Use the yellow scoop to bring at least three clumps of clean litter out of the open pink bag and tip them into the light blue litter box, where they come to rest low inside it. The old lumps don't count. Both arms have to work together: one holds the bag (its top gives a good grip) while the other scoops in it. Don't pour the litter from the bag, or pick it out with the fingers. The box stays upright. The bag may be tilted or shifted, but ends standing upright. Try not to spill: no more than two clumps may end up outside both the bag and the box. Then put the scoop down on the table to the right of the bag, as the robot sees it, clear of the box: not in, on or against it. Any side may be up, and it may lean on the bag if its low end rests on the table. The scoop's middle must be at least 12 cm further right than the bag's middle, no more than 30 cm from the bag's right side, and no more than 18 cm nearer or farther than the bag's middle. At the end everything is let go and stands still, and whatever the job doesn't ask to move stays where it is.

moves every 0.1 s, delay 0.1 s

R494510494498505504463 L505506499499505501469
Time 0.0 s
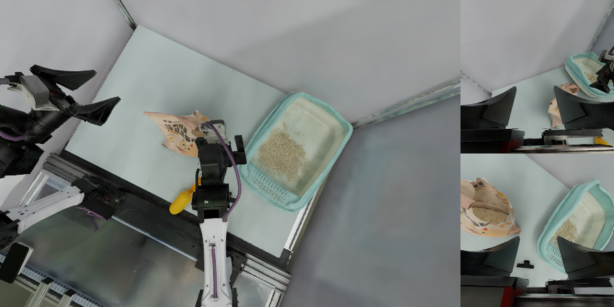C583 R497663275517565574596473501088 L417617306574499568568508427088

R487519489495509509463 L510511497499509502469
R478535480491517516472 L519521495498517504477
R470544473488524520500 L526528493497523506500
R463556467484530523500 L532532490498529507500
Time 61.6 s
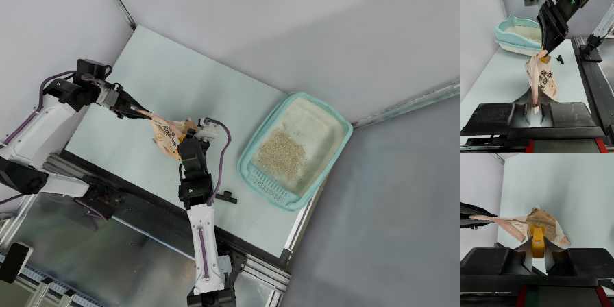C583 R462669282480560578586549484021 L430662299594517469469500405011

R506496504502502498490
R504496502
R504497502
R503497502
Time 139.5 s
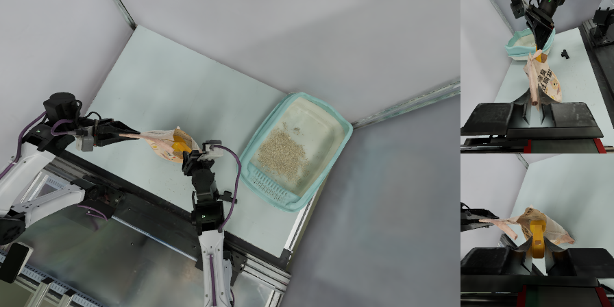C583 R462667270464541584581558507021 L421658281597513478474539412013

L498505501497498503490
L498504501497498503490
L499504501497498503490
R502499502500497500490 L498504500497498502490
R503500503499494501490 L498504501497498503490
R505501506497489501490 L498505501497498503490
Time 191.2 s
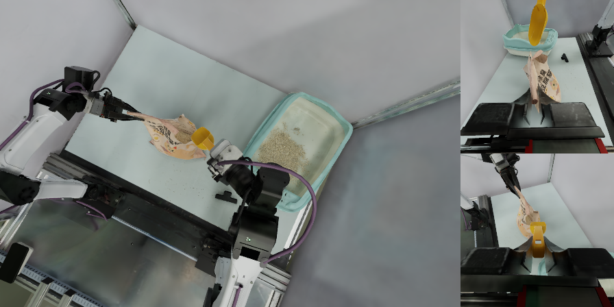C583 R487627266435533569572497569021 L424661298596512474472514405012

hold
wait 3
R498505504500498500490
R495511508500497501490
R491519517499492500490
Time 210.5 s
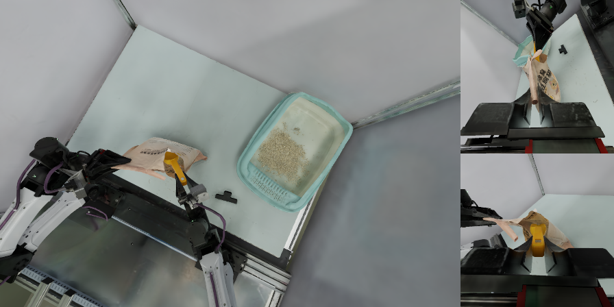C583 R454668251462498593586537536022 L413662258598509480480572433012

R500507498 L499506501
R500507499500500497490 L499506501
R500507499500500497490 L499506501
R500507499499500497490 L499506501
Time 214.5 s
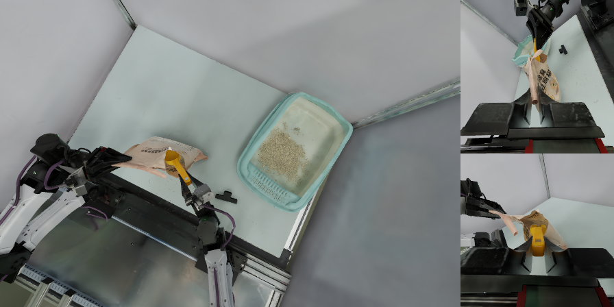C583 R458667251451492587582529549021 L414661260597510479478569431012

R514487518502484495490 L505494529486500504490
R514487519502485496490 L504494530486499504490
R515487519501486496490 L503494530486499504490
R515488519501486497490 L503495530486499504490
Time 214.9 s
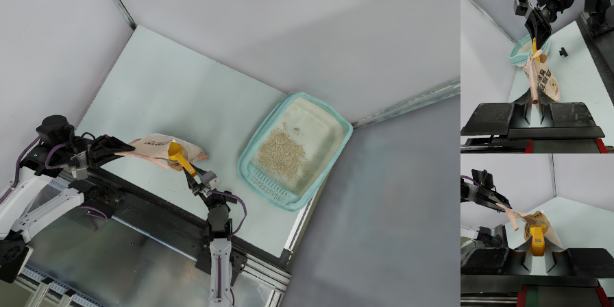C583 R461665258440494580576527559021 L417659269596510476475558423011

R515489520500486498490 L502495531486499504490
R515492520500486498490 L502497531486498504490
R516493520500486499490 L501498531486498504490
R515493519500486500490 L501501531485498505490
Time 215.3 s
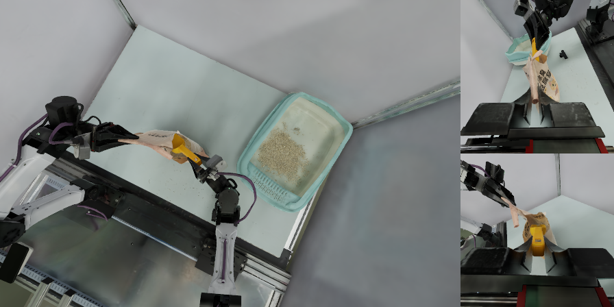C583 R465664267432496573570527566021 L420658278596510472471546416011

R516493519500487500490 L500502532485498505490
R518492520500487501490 L499504532485497505490
R519492520501487501490 L498504531486497505490
R520491520502487501490 L497505530486497505490
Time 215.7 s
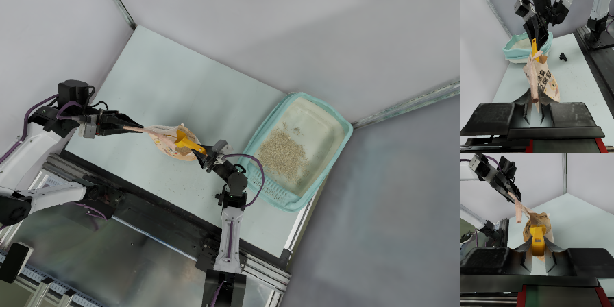C583 R468665275424498565562529573021 L423658287595509470468533411011

R521491520504488500490 L497506530486497505490
R522490517507489500490 L496506527488497504490
R522490514509489499490 L494506524490497504490
R521488509510490499490 L493505519492497504490
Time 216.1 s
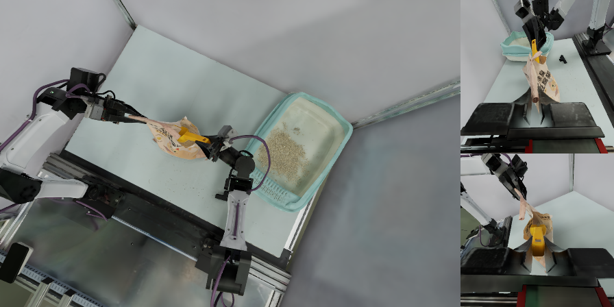C583 R470667282418498557554532578021 L426660295594508468467520408012

R521487506510491498490 L492504516494497504490
R519485500509493498490 L490503510497496503490
R518484497509495498490 L490502507498496503490
R517483495508496498490 L490502506499496503490
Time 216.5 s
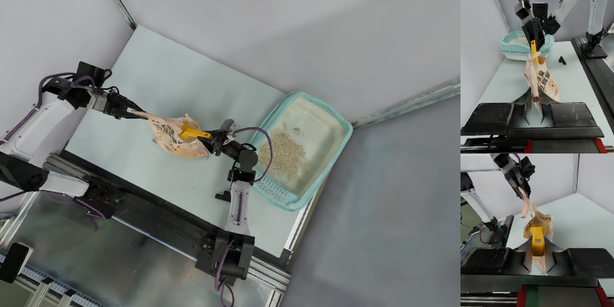C583 R471668286415496552549531582021 L427661299594507467466514407012

R518483495508497498490 L490502506499496503490
R518483495507497498490 L490501506499496503490
R517483495507497498490 L490502505499496503490
R517484495507497498490 L490501506499496503490
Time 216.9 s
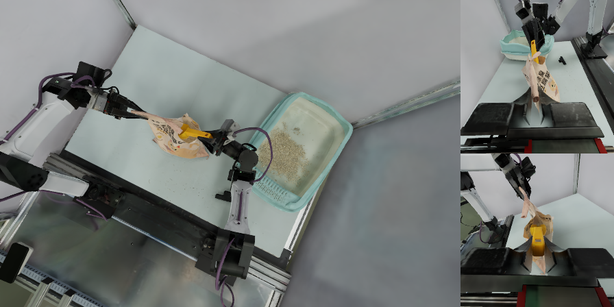C583 R472668286415495552548530582022 L427661299594507467466514407012

R517484495507497497490 L490501506499496503490
R517484495508497497490 L490502506499496503490
R517484495507497497490 L490502506500496503490
R517484495507497498490 L490502505499496503490
R517483495507497498490 L490501506499496503490
R517484495507497498490 L490502506499496503490
R500500500500500500490 L500500500500500500490
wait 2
L498500502
R502499499 L498500502
R502498500500499499490 L498500502
R502498501 L498500502
R502497502499498497490 L498500502
R502496503500496496490 L498500501
R502495504500495494490 L498500501
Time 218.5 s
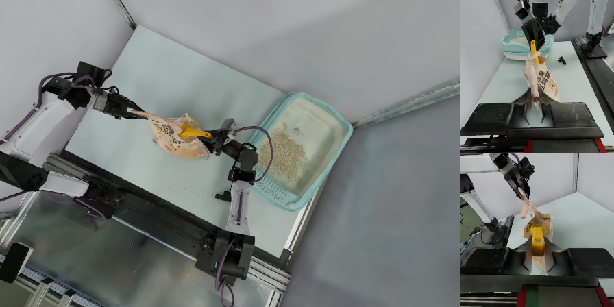C583 R472668286415497553549533581022 L427661299594507467467514407012

R503494503501494494490
R505491503502494493490
R506488502504494493490
R508485502505494492490
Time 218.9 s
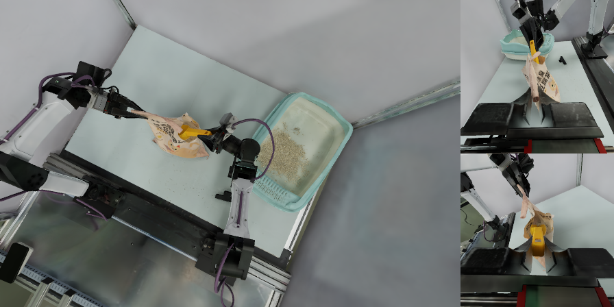C583 R471668287413503549547537580022 L426661299594507467467514407012

R510482502507494492490
R512478502510494492490
R515476502513494492490
R515474502514495493490
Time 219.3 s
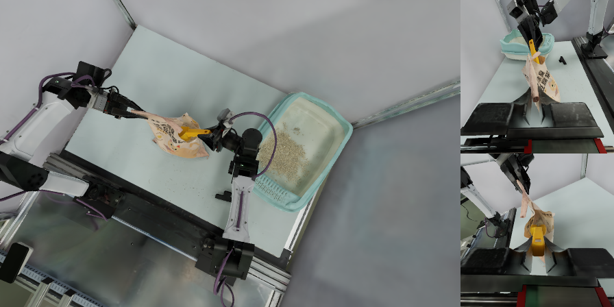C583 R471668287411510545545538581022 L427661299594507467467513407012

R516473502515495494490
R516473502515496496490
R515474502515497497490
R514475502515497498490
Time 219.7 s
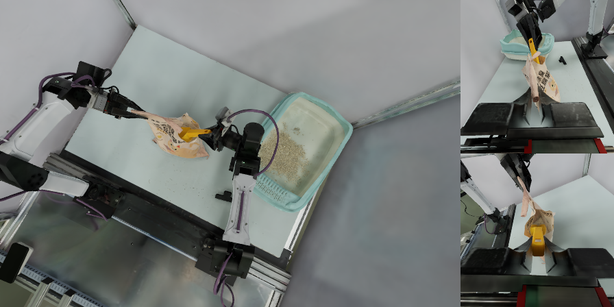C583 R472667287411513543545535582022 L427661299594507467467513407012

R513476503514498499490
R513476503513498499490
R513476503513498500490
R512477503512498499490
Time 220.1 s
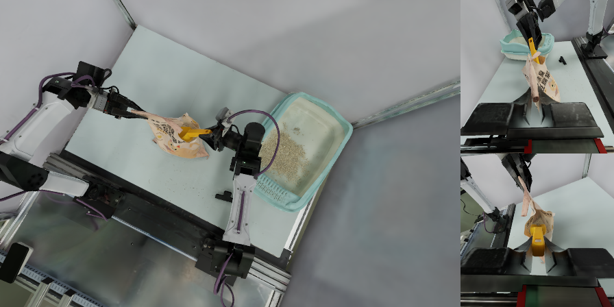C583 R473666287410512542544533584022 L427661299594507467467513407012

R508480503511499499490
R502484503509499499490
R496489502507498499490
R495490502506498499490
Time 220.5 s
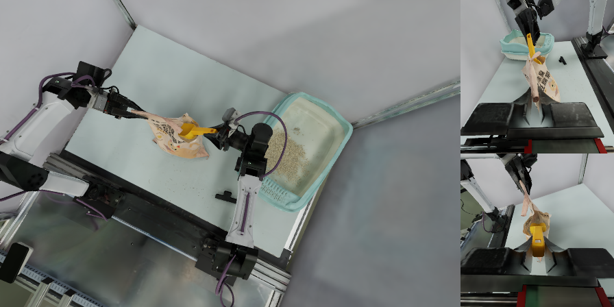C583 R477663287410510543544529585021 L427661299594507467467514407012

R494490501505498499490
R493491500504498500490
R494491500504498500490
R494492499503498500490
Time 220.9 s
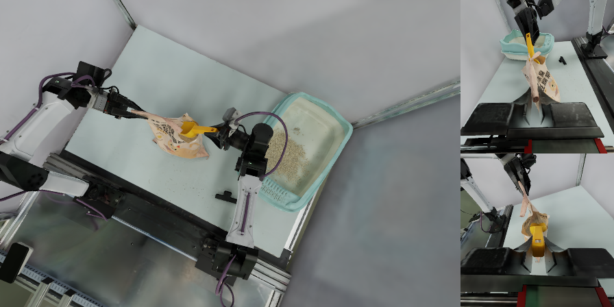C583 R478663288411510544545527585021 L427661299594507467467514407012

R494493499503498500490
R494495499503498499490
R495495499
R497496499
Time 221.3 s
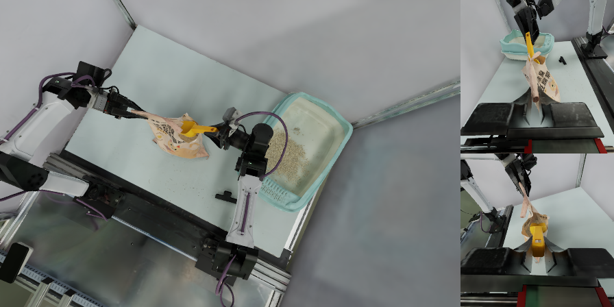C583 R478662288411509544545526585021 L427661299594507467467514407012

R497496499
R497496499
R498496499
R499496499
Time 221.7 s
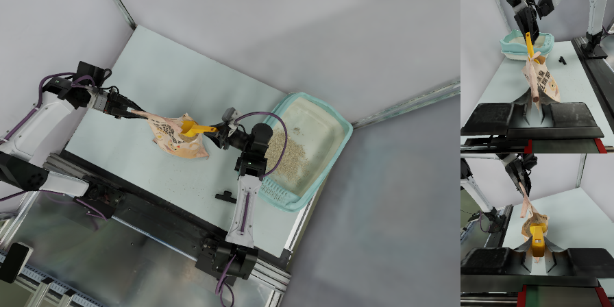C583 R477662288411509544545525586021 L427661299594507467467514407012

R499496499
R500497498
R500498498
R500499498
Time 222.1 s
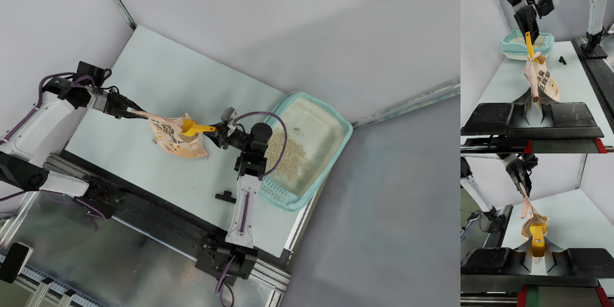C583 R477662289411509544545523586021 L427661299594507467467514407012

R500499498
R500499498
R500499498
hold
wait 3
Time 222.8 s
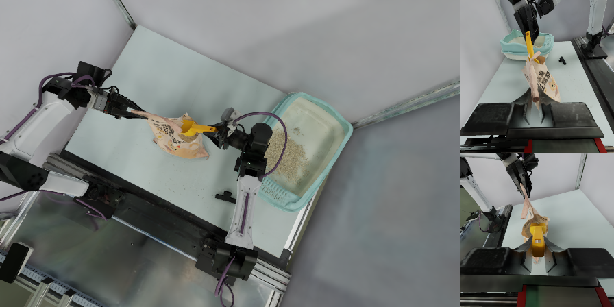C583 R477661288411509544545523586021 L427661299594507467467514407012

hold
R501501499500500501490
R501501498501499502490
R503500496504499503490
R503500494506498503490
R504499493509498503490
R506495493511497503490
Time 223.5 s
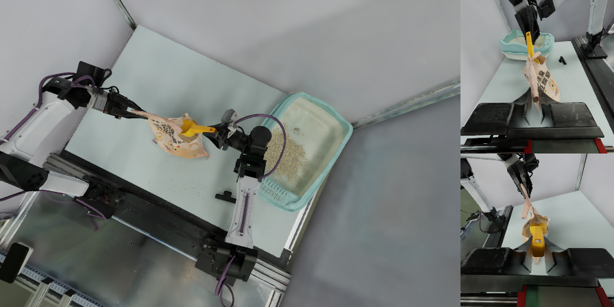C583 R477661288410506544544522587021 L427661299594507467467514407012

R508492491512498502490
R509489490512499501490
R510487488513501499490
R510485487513502497490
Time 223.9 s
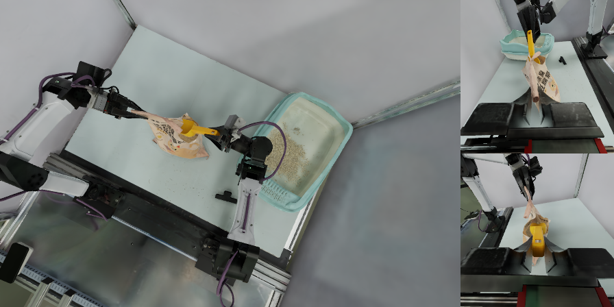C583 R478660286410500543543515589021 L427661299594507467467514407012

R510484485513503495490
R510485485512503494490
R511490485511503494490
R512497486509503494490
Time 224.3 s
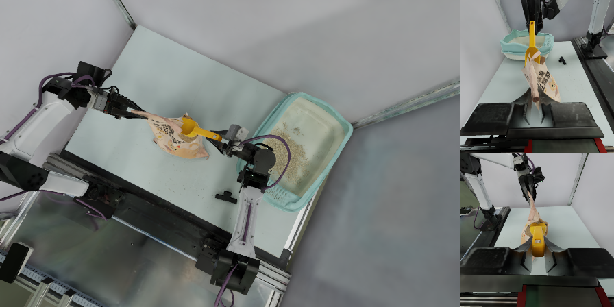C583 R481653282411498545545501589021 L427661299594507467467513407012

R512501484508504495490
R512503483507505496490
R515504481506507498490
R517504481506509500490
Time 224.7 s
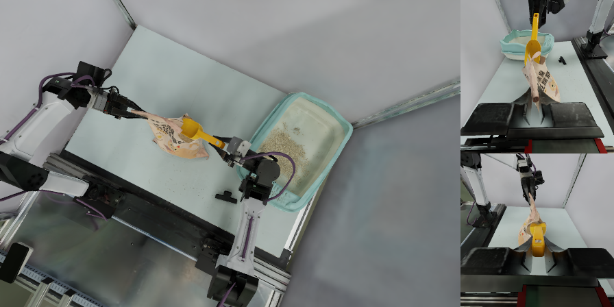C583 R483649276412498548548491587021 L427661299594507467467513407012

R518502479506512501490
R519500477505513503490
R520496475504516504490
R522496475503519506490
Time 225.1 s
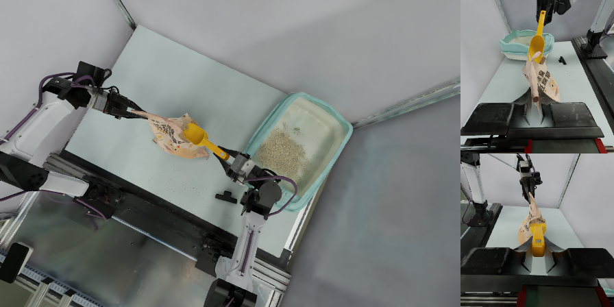C583 R488649268417495555555485582022 L427661299594507467467513407012

R524496474502521508490
R524497473502522510490
R523498479501520510490
R521500484501518510490
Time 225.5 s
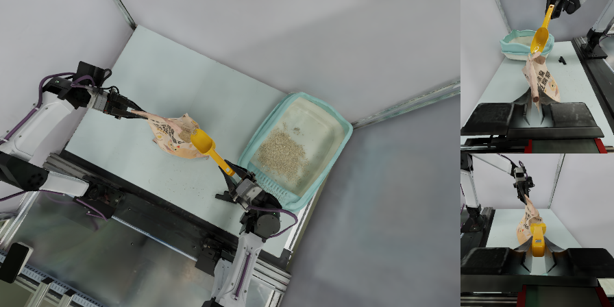C583 R493646255429489569570485570022 L427661299594507467467513407012

R516501494500513508490
R512505501499509507490
R510506506498507506490
R509508507497506506490
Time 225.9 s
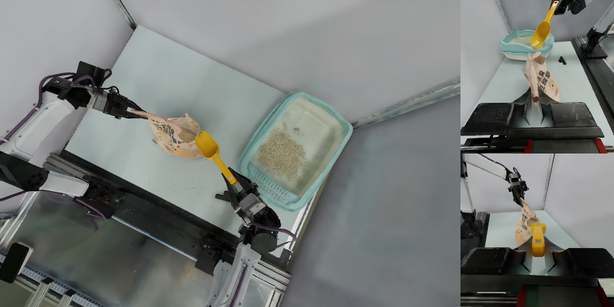C583 R495644252434486573575485565021 L427661299594507467467513407012

R509509507497505505490
R508510506497505505490
R507509506497504504490
R506508505498503504490
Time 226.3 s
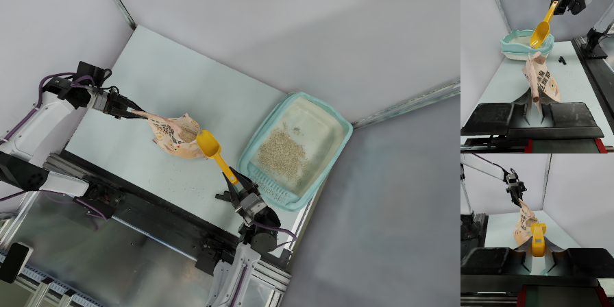C583 R496645253436485575577487563021 L427661299594507467467513407012

R505505504499502502490
R503503502
hold
R499498499
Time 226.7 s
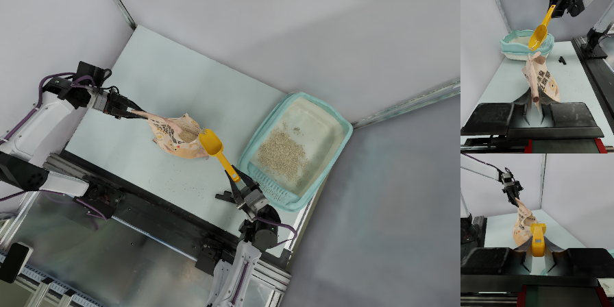C583 R497647254439485578579491561021 L427661299594507467467513407012

R499498499
R499498499
R499499499
hold
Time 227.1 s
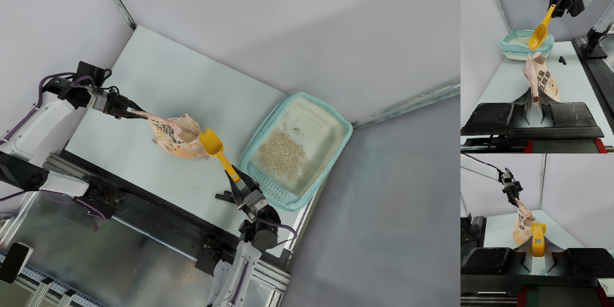C583 R497646254439485577579490561021 L427661299594507467467513407012

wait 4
R501499498500501501490
R503499496501502502490
R506499494502505504490
R508499493504507506490
R511497492505510508490
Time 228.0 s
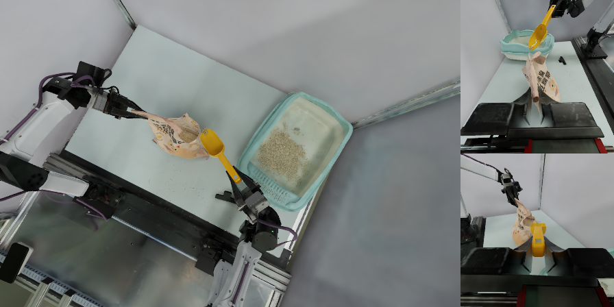C583 R499647253440484578580491559021 L427661299594507467467513407012

R514493491507512508490
R516490491508513509490
R517489490509514509490
R521489490509516509490
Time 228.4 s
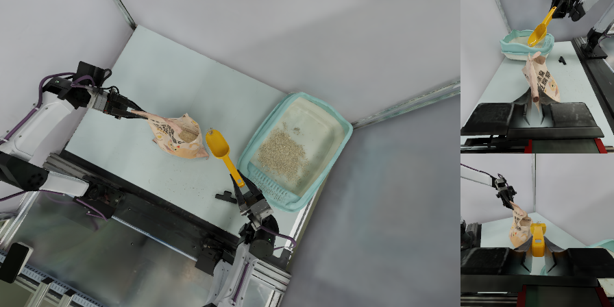C583 R502648250449477583586495551021 L427661299594507467467513407012

R526491489509518509490
R534492489509521507490 L500500505498499501490
R541494489509524505490 L501501508497498502490
R546500491507527503490 L503501517493498503490
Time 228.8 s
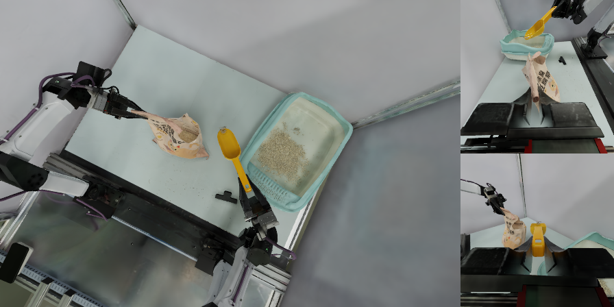C583 R510648247466469589593499536021 L427661299594507467467513407012

R548505493506529502490 L506502525489497504490
R549513496504531500490 L507503534485496505490
R551520499502532499490 L507503540483495505490
R551527503499533499490 L507506546482493506491
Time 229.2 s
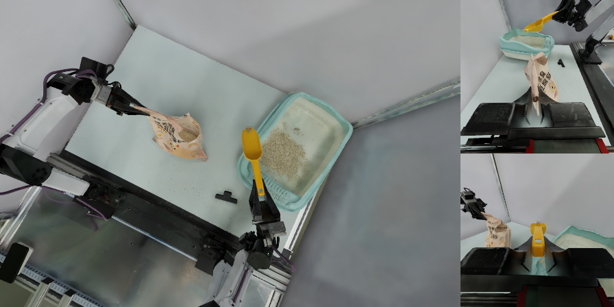C583 R522650245489465593599501512021 L428662303594506467467502406011

R553533507497534500490 L506509549480492506491
R552538510494532501490 L503513552479491506491
R550540512492530501490 L501516555479490506491
R546540514489525501490 L498521556478489506491
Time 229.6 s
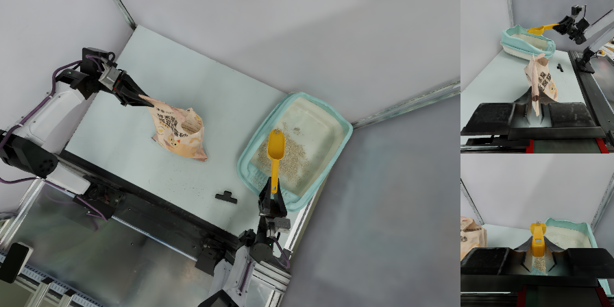C583 R536660246518469593598503482021 L431663313595504469470483406011

R545537516487522500490 L497524556477488507491
R544529520485517501490 L495528554477488507491
R542522524483513502490 L492532554476487507491
R537517526480509504490 L490536551475487506491
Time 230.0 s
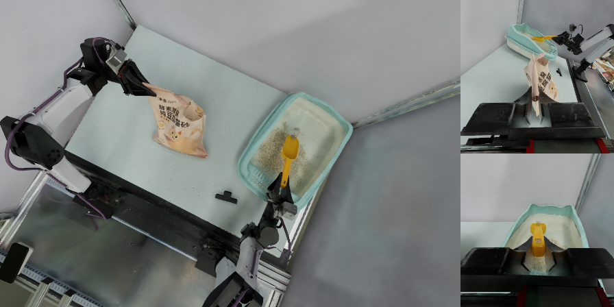C583 R549673250538483591593503462021 L431668325597502474477464410011

R532517527477506506490 L489539547475488504491
R527517527475503509490 L490539540476491502491
R522517527474501511490 L491537532479495499491
R517516526473499512490 L492531522483499497490
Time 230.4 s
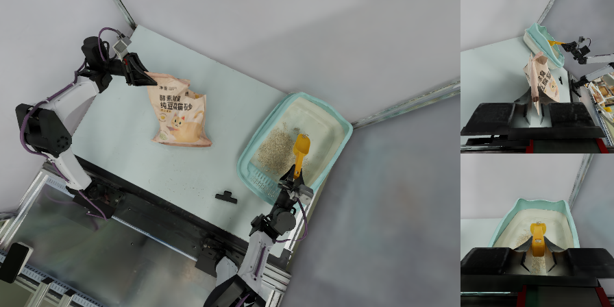C583 R561674258545500589589501455021 L426680341600505493497437422011

R513514525472498512490 L495522515488502495490
R509512525472498512490 L498509509495504495490
R507510524472497512490 L499498505501506494490
R505508523473497513490 L501485501508507495490
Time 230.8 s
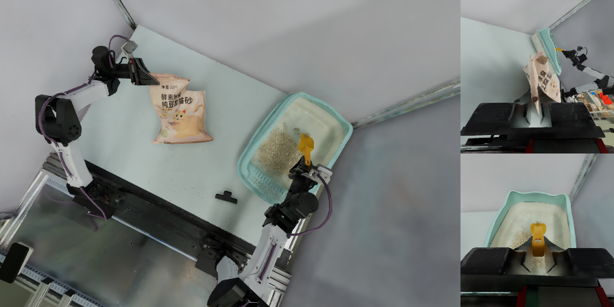C583 R568672266545523587589500454021 L423696347600504501504418444011

R504507522473497513490 L502476499513508495490
R501506519475496512490 L503471497516509495490
R498506516476496511490 L503470497516509495490
R494507511479496510490 L503470497516509495490
